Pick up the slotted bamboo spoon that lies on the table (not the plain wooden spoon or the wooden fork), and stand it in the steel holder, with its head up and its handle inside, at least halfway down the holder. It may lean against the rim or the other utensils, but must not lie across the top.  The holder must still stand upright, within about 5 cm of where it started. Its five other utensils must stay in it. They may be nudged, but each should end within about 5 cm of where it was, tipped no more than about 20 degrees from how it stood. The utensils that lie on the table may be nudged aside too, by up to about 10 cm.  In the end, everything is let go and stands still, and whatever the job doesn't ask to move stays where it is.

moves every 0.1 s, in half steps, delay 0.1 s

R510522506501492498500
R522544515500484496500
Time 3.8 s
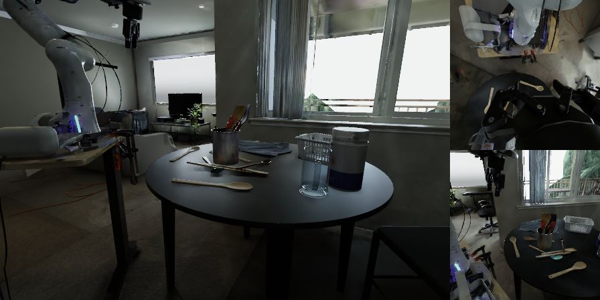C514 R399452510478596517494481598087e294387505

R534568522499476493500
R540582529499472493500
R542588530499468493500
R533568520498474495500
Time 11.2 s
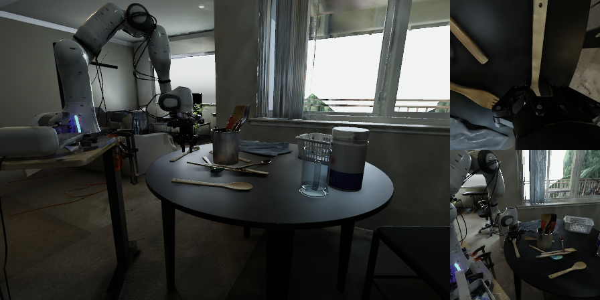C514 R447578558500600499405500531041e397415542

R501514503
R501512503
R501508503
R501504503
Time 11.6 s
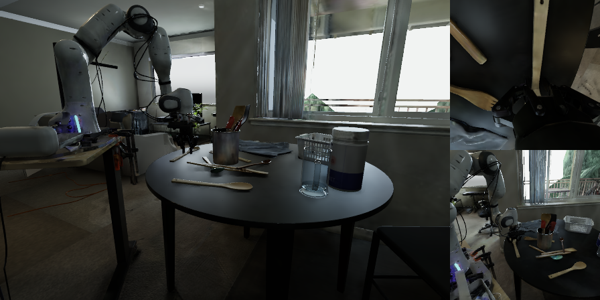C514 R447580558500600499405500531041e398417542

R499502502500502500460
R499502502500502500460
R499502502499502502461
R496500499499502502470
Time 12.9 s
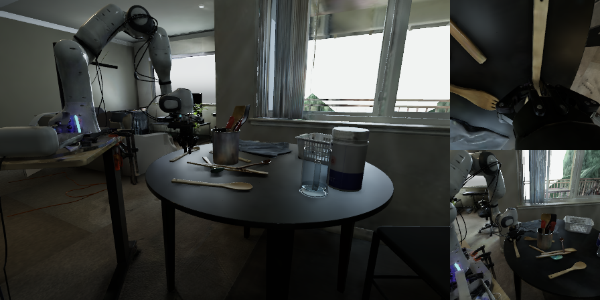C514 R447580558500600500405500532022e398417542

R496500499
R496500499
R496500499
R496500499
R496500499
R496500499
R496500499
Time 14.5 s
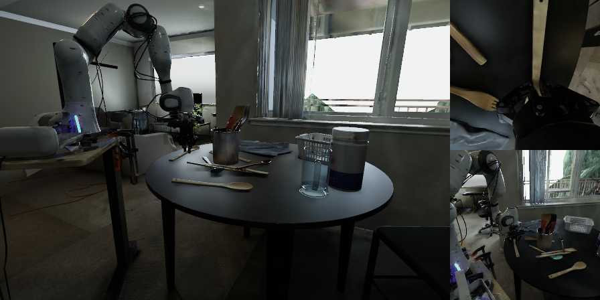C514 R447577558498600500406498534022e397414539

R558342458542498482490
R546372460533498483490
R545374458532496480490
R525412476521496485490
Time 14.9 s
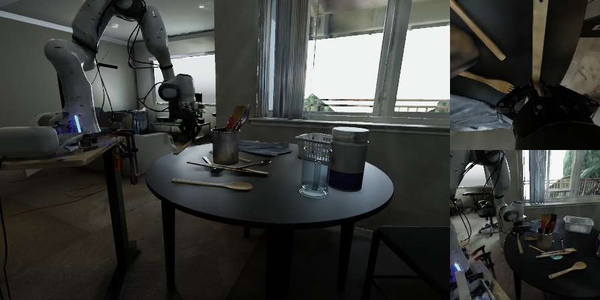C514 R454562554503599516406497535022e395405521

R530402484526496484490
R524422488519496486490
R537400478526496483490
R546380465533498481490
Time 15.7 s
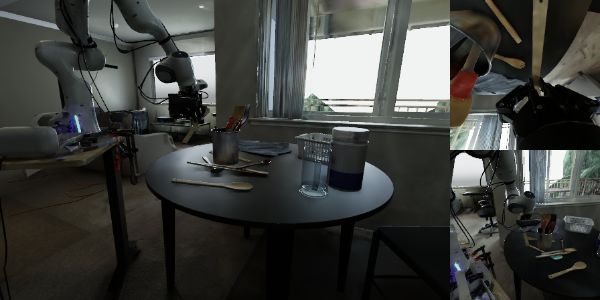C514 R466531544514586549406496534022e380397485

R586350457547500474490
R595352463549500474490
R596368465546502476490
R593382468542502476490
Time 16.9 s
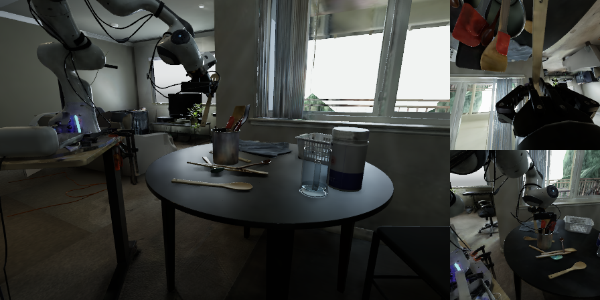C514 R483500534525559577406497533022e367404462

R507498494
R501502496
hold
hold
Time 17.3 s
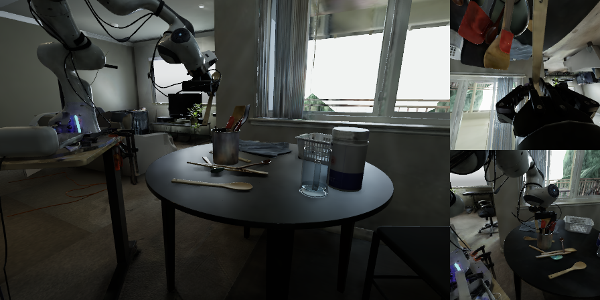C514 R485499533527558577406499534022e367404462

hold
hold
R497504501
R497504501
R497504501
R497502501
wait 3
R518482492508500497490
R536464486515500495490
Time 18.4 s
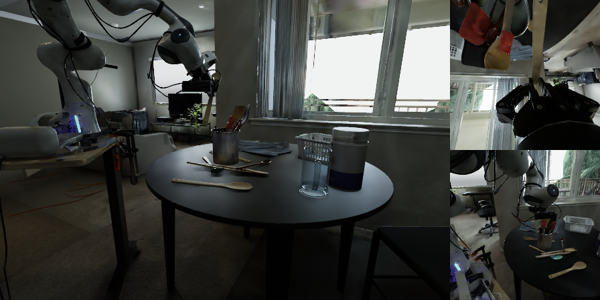C514 R485499533527558576406499534022e367404461

R562452480525500493490
R579444480532498489490
R583462482534498490490
R579486486534498490490
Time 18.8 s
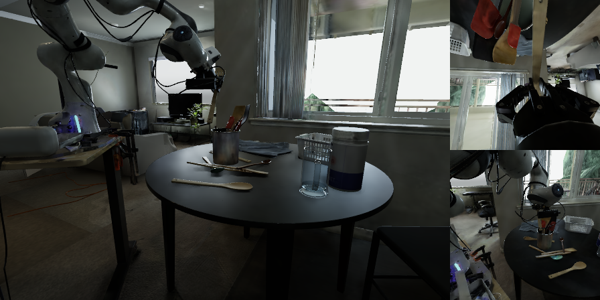C514 R492493530531552580407500536022e368407459

R557534493526496493490
R535570499519494497490
R519576501513494499490
R508586501509494499490
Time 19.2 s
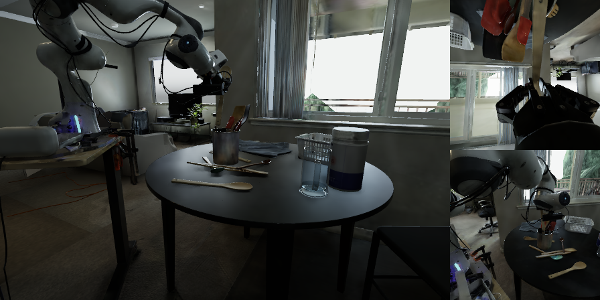C514 R498495528533543584407500537022e372416454

R505590498506496500490
R503600497
R505578498
R506584500
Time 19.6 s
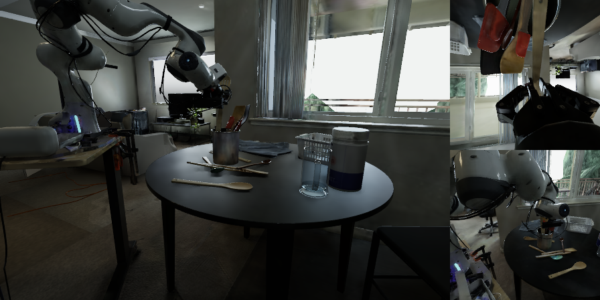C514 R497507527532540586407499536022e375424451

R506584500
R504588500
R504584500
R506568502
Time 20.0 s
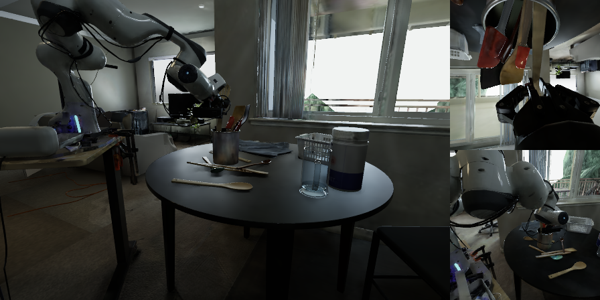C514 R497517527533540586407499536022e377430450

R506560502
R506554502
R504552501
R503550503
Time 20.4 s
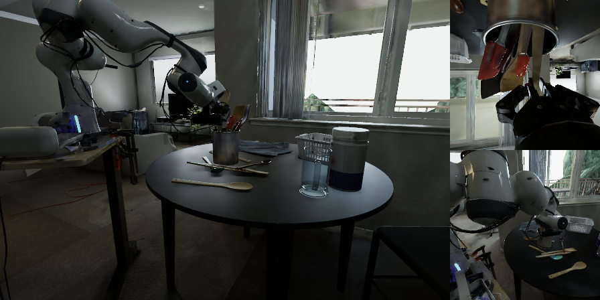C514 R497522527533539586407499536022e379434449

R503548503
R503546503
R503546503
R502546505
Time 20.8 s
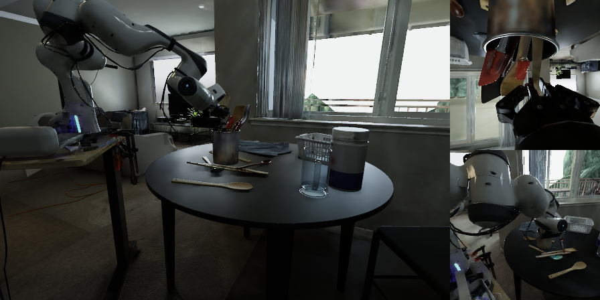C514 R496525526533539586407499536022e379436448

R502540505
R502536505
R502532505
R502530505496496500490
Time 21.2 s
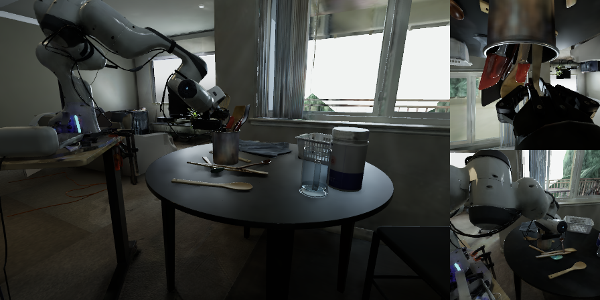C514 R496528526533539586407499536022e380437448

R501524507
R502516505
R501506503
hold
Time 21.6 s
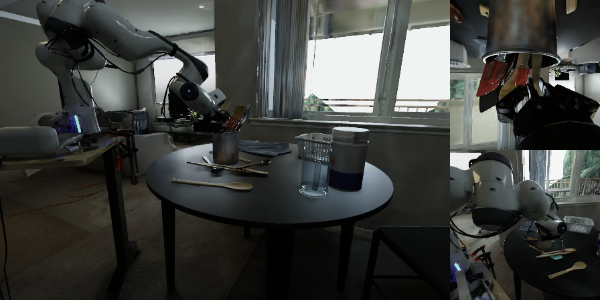C514 R497531527532540586406500535022e382439449

hold
hold
hold
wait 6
R498498499502500501523
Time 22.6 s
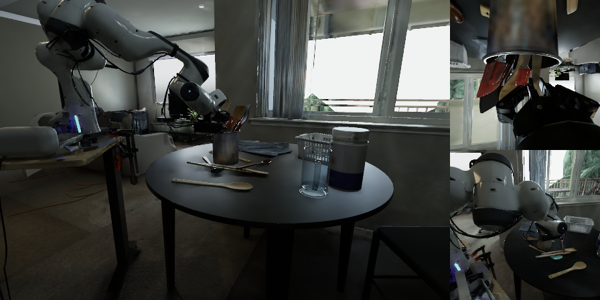C514 R497531527532540586406500535022e382439449

R498498499502500501523
R498498499502500501523
R498498499502500501516
R498498499502500501508
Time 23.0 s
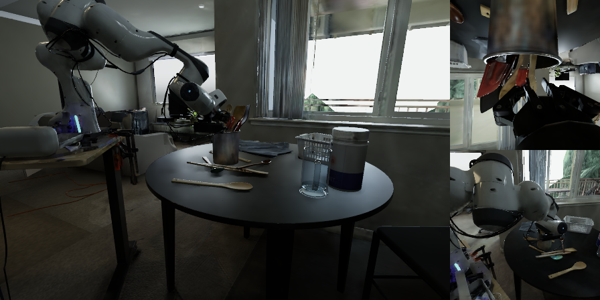C514 R497531527532540586406500535037e382439449

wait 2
R497498503
R497498503
R497498503
hold
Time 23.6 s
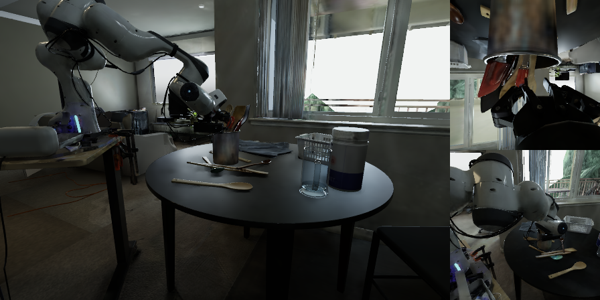C514 R497531527532540586406499535045e382439449

hold
R493478484500500500508
R489458470500500500508
R481428445500500500520
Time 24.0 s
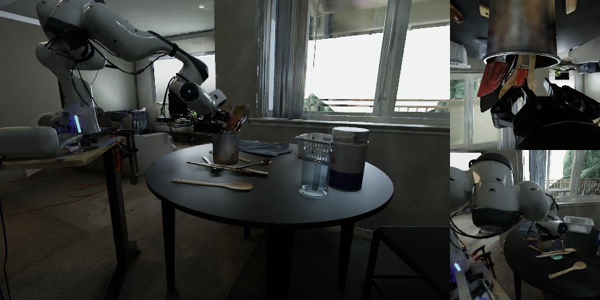C514 R497531527532540586406499535047e381439449

R471408428497498501513
R465408426495498502519
R464416434493498501511
R471448460490498503508
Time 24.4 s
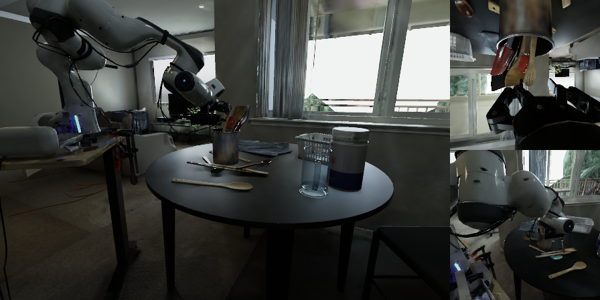C514 R495518516533536587406499535070e374433446

R479474483492498503500
R487492499492498503500
R493500506495498502500
R499500504
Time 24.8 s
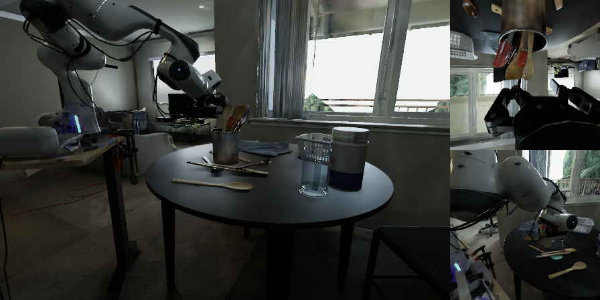C514 R492513512532538587406499535075e370428446

hold
hold
hold
hold
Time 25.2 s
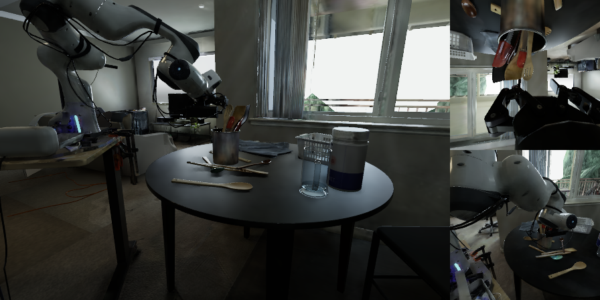C514 R491513513531539587406499534075e370427446

hold
R500504500
R499506497
R499506497
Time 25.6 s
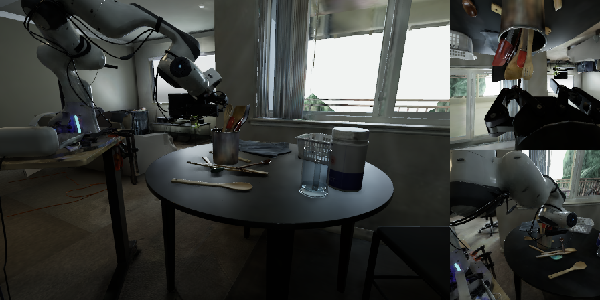C514 R492512513531540586406499534075e370425447

R501504498
hold
hold
hold
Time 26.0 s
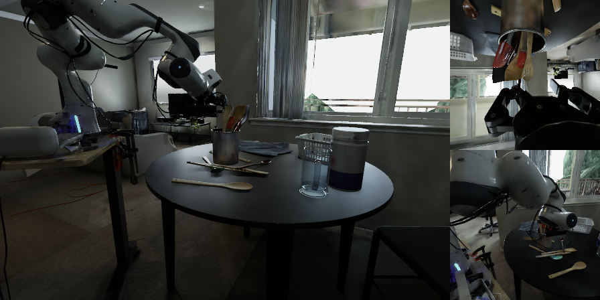C514 R491513513531540586406499534075e370425447

hold
hold
hold
hold
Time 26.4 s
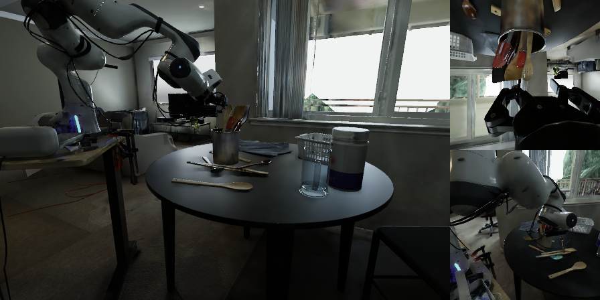C514 R491513513531540586406499534075e370425447

hold
hold
hold
hold
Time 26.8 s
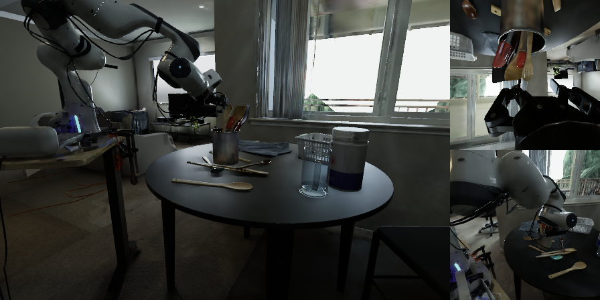C514 R491513513531540586406499534075e370425447

hold
hold
hold
hold
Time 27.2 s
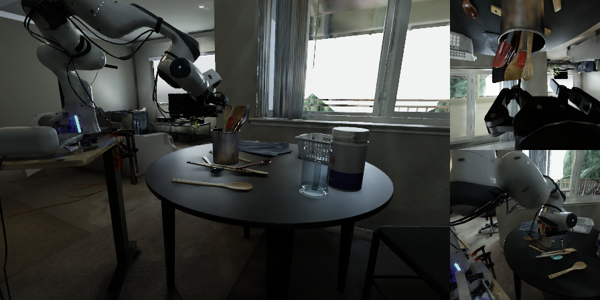C514 R491513513531540586406499534075e370425447

done
